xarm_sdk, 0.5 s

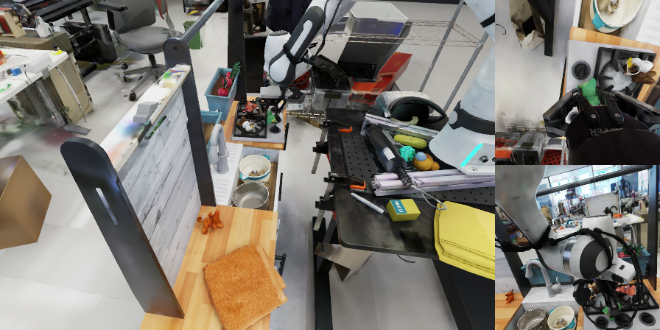R 560 -308 160, 1 0 -100, 97 23 1, 39. Camera 477 712 826, 13 -72 -68, -98 -18 1
arm.set_servo_cartesian([559.9, -308.1, 159.6, 179.2, 0.1, 103.1])
arm.set_gripper_position(370)

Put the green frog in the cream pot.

arm.set_servo_cartesian([566.3, -230.3, 241.1, 180.1, 0.0, 127.0])
arm.set_gripper_position(0)
